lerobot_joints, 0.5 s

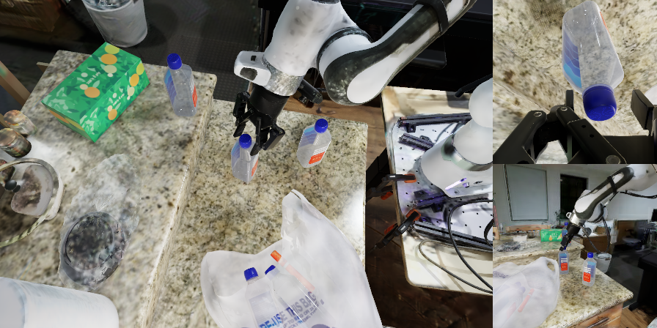R joints -80 23 84 -131 -11 153 -30, 598 77 168, 32 29 -90, -64 77 2, 61. Camera 582 451 808, 2 -44 -90, -100 -7 1
{"j1.pos": -79.5, "j2.pos": 23.2, "j3.pos": 83.8, "j4.pos": -131.1, "j5.pos": -11.3, "j6.pos": 153.4, "j7.pos": -29.8, "grip.pos": 68}

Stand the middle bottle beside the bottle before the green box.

{"j1.pos": -77.9, "j2.pos": 22.2, "j3.pos": 82.1, "j4.pos": -130.8, "j5.pos": -11.4, "j6.pos": 153.4, "j7.pos": -31.1, "grip.pos": 23}
